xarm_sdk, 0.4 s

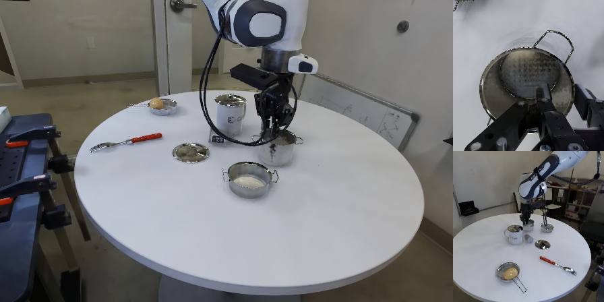R 716 -61 64, 0 -2 -100, -14 99 -2, 30. Camera 311 -599 393, 39 76 -52, 90 -43 6
arm.set_servo_cartesian([715.8, -60.9, 63.8, -178.8, -0.1, -172.2])
arm.set_gripper_position(294)

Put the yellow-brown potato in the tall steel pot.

arm.set_servo_cartesian([700.9, -45.1, 131.3, -178.9, -0.4, -168.5])
arm.set_gripper_position(677)
